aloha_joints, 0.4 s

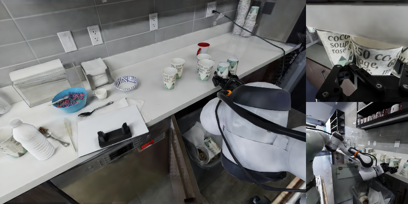R joints 55 83 -60 -124 -128 122 -136, 645 -243 61, 86 -46 23, 47 88 2, 75. Camera 173 502 538, 66 -36 -66, -52 -85 -6
[0.966, 1.442, -1.050, -2.165, -2.230, 2.121, -2.371, 0.85]

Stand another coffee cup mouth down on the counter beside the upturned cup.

[0.946, 1.428, -1.046, -2.147, -2.250, 2.120, -2.384, 0.86]
